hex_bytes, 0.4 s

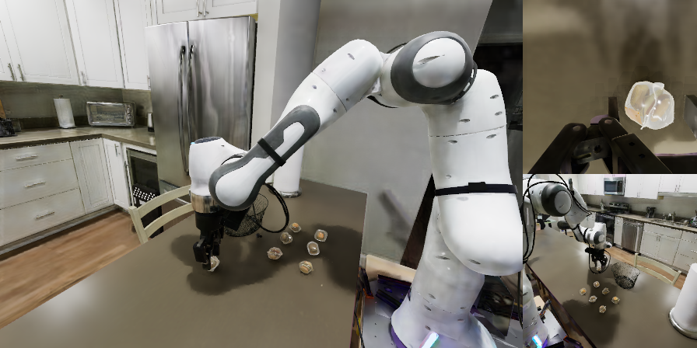R -114 449 511, 3 100 -1, -23 0 -97, 56. Camera 483, 2 33 94, 100 -7 0

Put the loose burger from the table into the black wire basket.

7FF80784A7EA7FE7F75DE
